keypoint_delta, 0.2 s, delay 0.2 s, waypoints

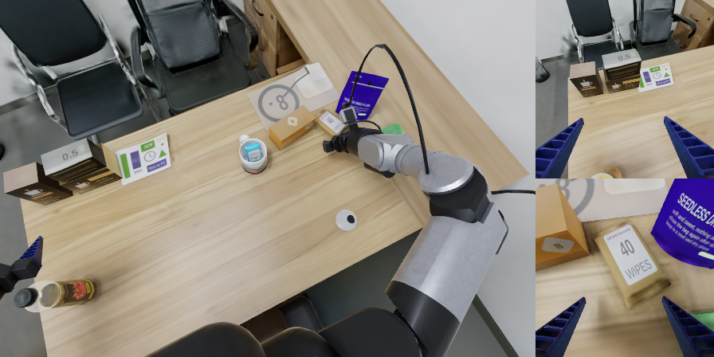R 245 849 453, -19 78 60, 95 -1 32, 102. L -527 563 55, -17 56 81, 98 1 19, 103. Camera 892, -1 94 33, 100 1 0

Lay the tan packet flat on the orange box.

R518521531486487505492489515
